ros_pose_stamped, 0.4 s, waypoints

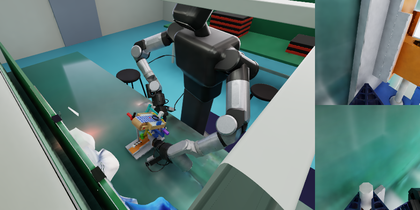R 229 7 23, 13 68 -72, -14 73 66, 14. L 346 76 22, 7 -80 -59, 30 -55 78, 0. Camera 644 618 871, -39 -65 -65, -86 51 0
right_pose: {position: {x: 0.2294, y: 0.0070, z: 0.0233}, orientation: {x: -0.040, y: 0.927, z: 0.362, w: 0.088}}
right_gripper: {position: 0.0135}
left_pose: {position: {x: 0.3458, y: 0.0760, z: 0.0215}, orientation: {x: 0.879, y: 0.151, z: -0.037, w: 0.451}}
left_gripper: {position: 0.0000}

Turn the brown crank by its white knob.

right_pose: {position: {x: 0.2285, y: 0.0090, z: 0.0244}, orientation: {x: -0.041, y: 0.927, z: 0.362, w: 0.088}}
right_gripper: {position: 0.0000}
left_pose: {position: {x: 0.3415, y: 0.0807, z: 0.0139}, orientation: {x: 0.882, y: 0.155, z: -0.038, w: 0.443}}
